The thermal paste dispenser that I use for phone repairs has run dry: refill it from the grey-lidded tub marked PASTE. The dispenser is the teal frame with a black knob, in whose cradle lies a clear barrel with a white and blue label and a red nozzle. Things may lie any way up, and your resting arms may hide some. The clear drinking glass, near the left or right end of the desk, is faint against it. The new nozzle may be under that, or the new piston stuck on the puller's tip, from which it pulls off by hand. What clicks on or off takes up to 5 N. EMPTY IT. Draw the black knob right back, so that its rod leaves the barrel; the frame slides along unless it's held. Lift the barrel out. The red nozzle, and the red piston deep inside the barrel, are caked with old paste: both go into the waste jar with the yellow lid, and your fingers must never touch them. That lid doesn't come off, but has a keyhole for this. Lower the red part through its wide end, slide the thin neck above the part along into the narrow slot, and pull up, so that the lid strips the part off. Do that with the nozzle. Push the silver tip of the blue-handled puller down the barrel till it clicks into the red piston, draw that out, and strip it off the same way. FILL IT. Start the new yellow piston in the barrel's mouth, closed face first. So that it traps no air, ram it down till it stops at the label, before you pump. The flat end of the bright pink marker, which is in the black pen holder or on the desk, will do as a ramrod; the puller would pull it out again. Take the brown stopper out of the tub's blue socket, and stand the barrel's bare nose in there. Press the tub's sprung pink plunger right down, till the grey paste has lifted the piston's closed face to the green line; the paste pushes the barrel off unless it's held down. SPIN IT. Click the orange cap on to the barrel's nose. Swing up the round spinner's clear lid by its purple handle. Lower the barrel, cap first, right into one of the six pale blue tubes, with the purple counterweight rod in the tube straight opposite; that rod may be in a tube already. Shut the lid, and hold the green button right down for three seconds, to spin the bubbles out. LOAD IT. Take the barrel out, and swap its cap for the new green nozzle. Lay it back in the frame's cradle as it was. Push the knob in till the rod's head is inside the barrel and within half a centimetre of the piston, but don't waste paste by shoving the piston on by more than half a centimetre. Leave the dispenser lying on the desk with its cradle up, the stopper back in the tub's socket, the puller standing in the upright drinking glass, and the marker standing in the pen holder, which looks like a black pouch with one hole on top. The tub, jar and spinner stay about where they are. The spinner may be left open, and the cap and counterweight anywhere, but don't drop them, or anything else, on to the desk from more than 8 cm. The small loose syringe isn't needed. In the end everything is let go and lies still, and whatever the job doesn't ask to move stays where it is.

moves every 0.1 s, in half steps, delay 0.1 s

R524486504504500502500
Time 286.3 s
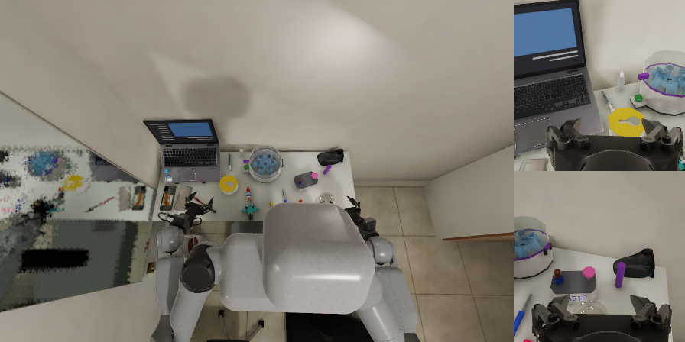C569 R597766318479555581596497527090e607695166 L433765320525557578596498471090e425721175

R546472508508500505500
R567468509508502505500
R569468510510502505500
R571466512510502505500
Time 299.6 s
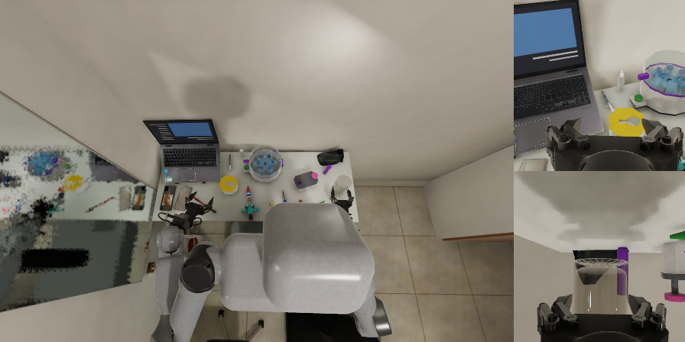C569 R609802345502517598400503502081e599739192 L433765320525557578596498471090e425721175

R498522500
R498516500
R498514500
R500514500
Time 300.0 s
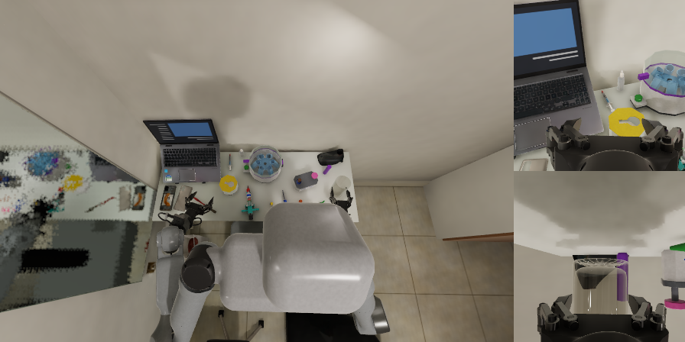C569 R609805345502517598400503502081e599741193 L433765320525557578596498471090e425721175

R500516500
R500512500
R498512500
R498514500
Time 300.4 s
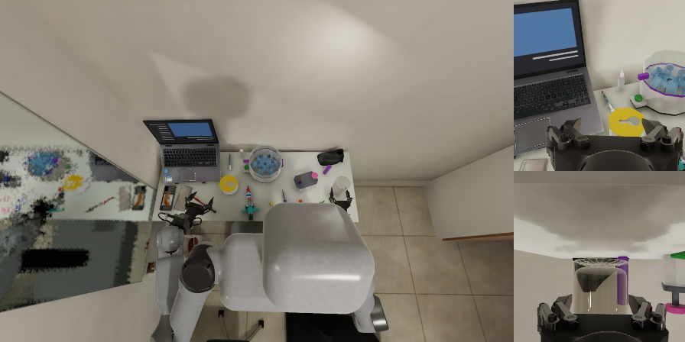C569 R609807345503517598400503502081e598742194 L433765320525557578596498471090e425721175

R498512500
R500506500498500498514
R500504498500500498509
R500502498500500500508
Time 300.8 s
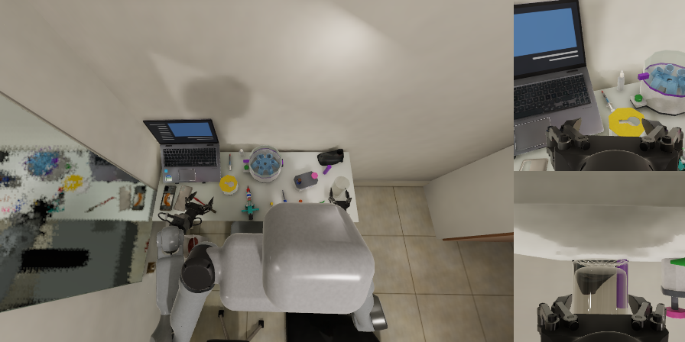C569 R609808346502517599400504502084e598742195 L433765320525557578596498471090e425721175

R500512496
R500512494
R500508496
R500506496
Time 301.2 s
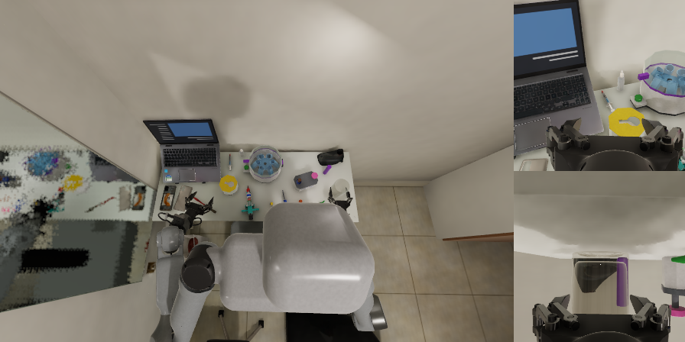C569 R609808346502516599400504502089e598743195 L433765320525557578596498471090e425721175

R500504498
hold
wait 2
R500494472
R498488446
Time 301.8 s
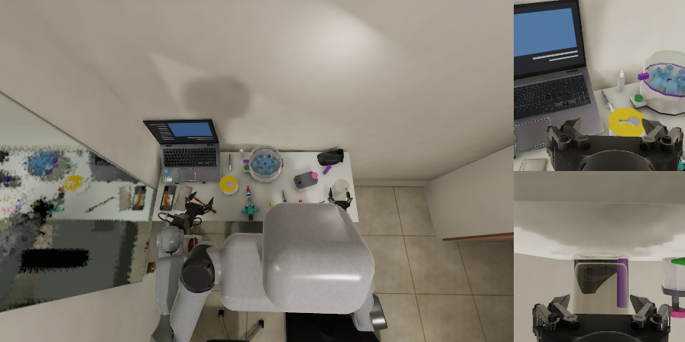C569 R609808345502517599400504502089e598741194 L433765320525557578596498471090e425721175

R500466428498500500491
R498446422500500500491
R500416452500500500468
R501398482498500500473e498442446
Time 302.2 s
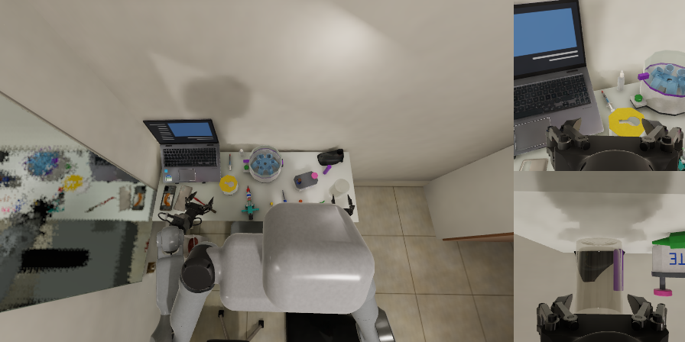C569 R608802333502517599400504502082e598734185 L433765320525557578596498471090e425721175

R500378500502498498460e500446454
R502378498504500498471
R500430498502500500481
R498474500500500498494
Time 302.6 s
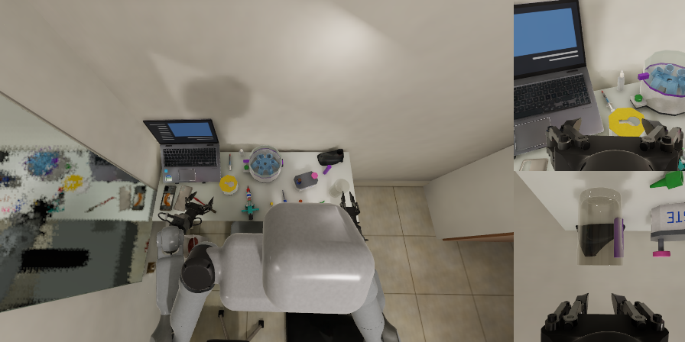C569 R609779331502517598400503502033e599722175 L433765320525557578596498471090e425721175

hold
R500496500
hold
hold
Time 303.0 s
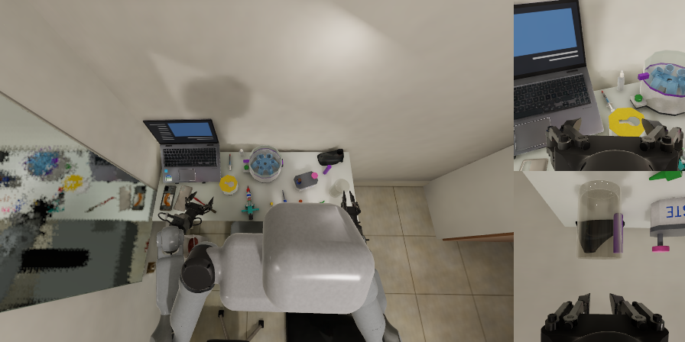C569 R608778331502517598400504502030e599720174 L433765320525557578596498471090e425721175

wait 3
R502500500e506498500
R508500499496496496500e518488501
R514500495493490489500e536474503
R521500494489484485500e556458508
R524500496485480481500e573444516
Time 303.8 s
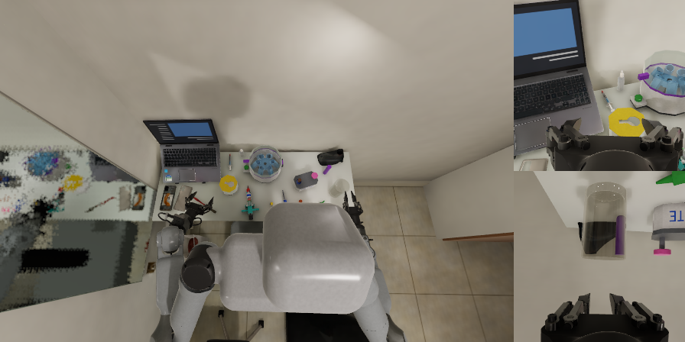C569 R610778330499521598400509497030e604717174 L433765320525557578596498471090e425721175

R524498500484474475500e586432525
R518496505482470472500e595422538
R511496513480466472500e600414552
R492496521478460472500e603410572
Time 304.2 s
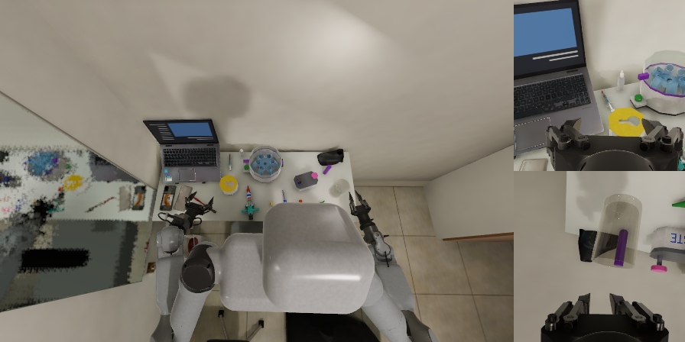C569 R614778330487533593405523478030e620703180 L433765320525557578596498471090e425721175

R476498530478456474500e603408592
R451502536480452476500e597412612
R427510540480448478500e586422629
R399520538479446482500e575434646
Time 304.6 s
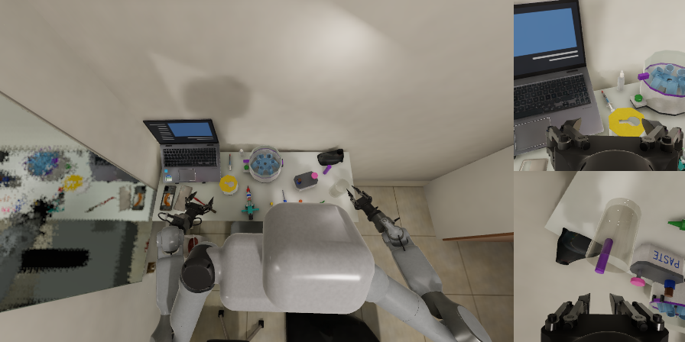C569 R608779334467550580422533447030e639686198 L433765320525557578596498471090e425721175

R373526534479444486500e560448659
R348534522479444490500e543466668
R326536512482444495500e527486671
R308540493482444501500e511506669
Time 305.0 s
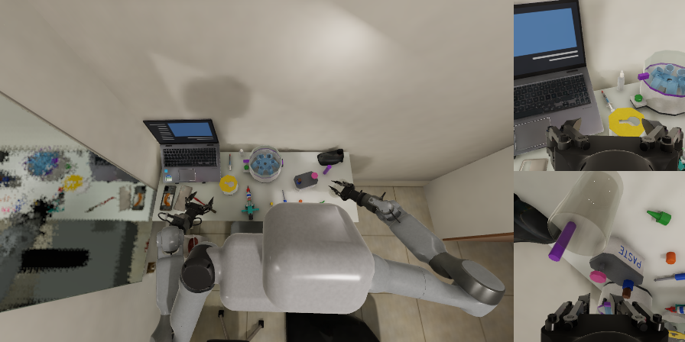C569 R584784338447563556450530419030e649678228 L433765320525557578596498471090e425721175

R295540474481446507500e495526664
R293534457481450511500e480540653
R296528444483454513500e469550638
R305518434485458515500e460558621
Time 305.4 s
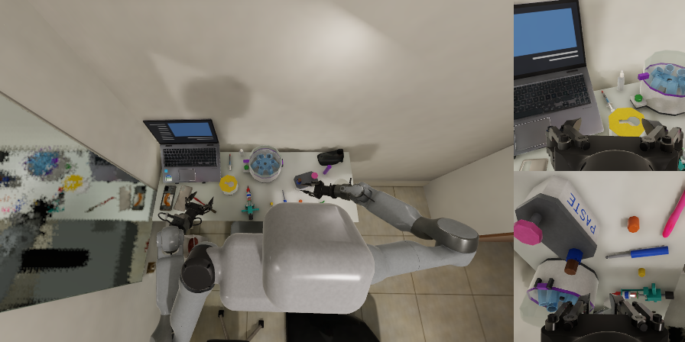C569 R546791331429566526481517403030e648682258 L433765320525557578596498471090e425721175

R319510425485462515500e456560603
R339500425487468515500e453560585
R363494431489474515500e457554567
R389490439491480513500e462546551
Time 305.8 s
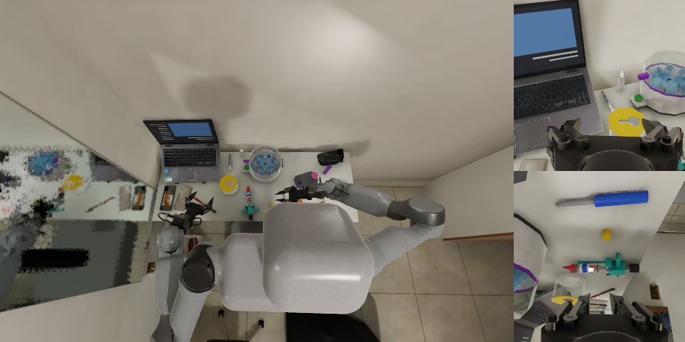C569 R516792318421561504501508400030e641692276 L433765320525557578596498471090e425721175

R419492453493486509500e469536536
R452494470496490506500e480522520
R479496486498496502500e491510509
R494500498
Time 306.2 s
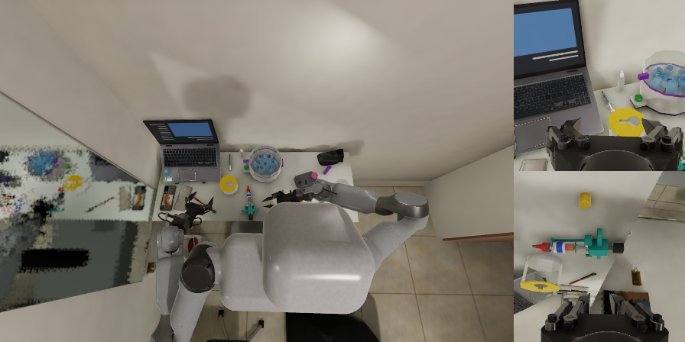C569 R499790308417555492512504401030e635699284 L433765320525557578596498471090e426721175

hold
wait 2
R498524500500500496500 L515480507505502492500
R498548500501500492500 L531458515509504483500
R498564498499498488500 L538444521514504479500
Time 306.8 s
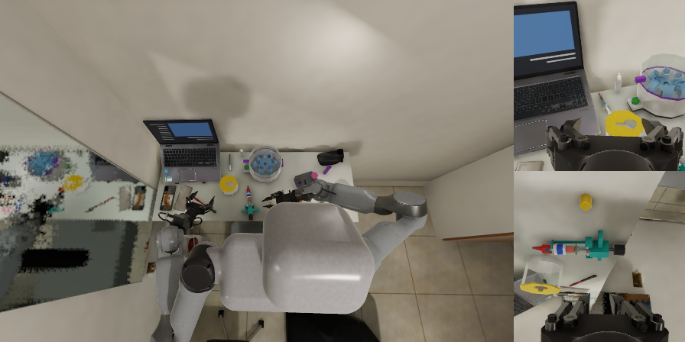C569 R499792309418557493512504401030e634700285 L435763321528555579595494470090e425721175

R496568496499498488500 L538440523514504479500e484496505
R494566498501498488500 L540440521514506479500e476490504
R494568496501500488500 L541448515512506481495
R494568498501500488500 L543446517512506479495
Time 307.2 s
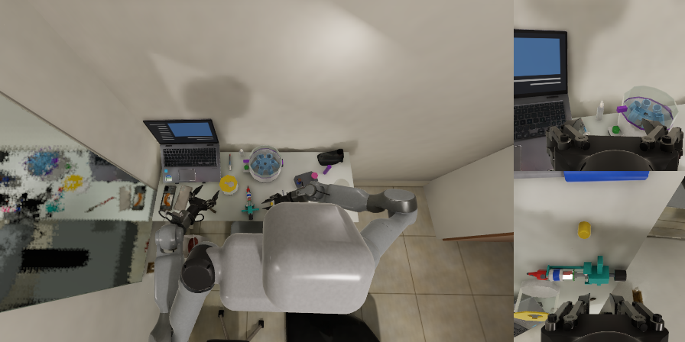C569 R499806309423564493512503401030e630704289 L444751325539542582592482466089e424722176

R496568494499498488500 L543444517512506479500e483504511
R496538496498498494500 L545446516512506477500e473496510
R496512498 L549450512510508477500
L543456511508508479500
